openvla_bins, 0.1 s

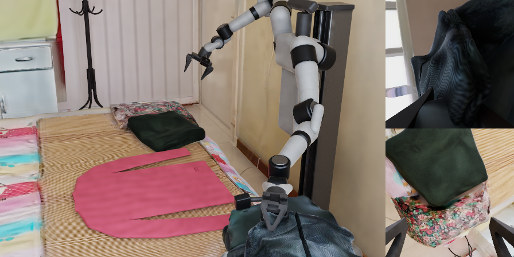R 5 -265 2331, -47 84 27, -88 -40 -27, 89. L 201 265 1230, -22 63 -74, 7 77 63, 32. Camera 910, 0 -93 -36

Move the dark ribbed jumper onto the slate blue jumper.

128 128 128 128 128 128 253 128 127 128 127 128 128 0
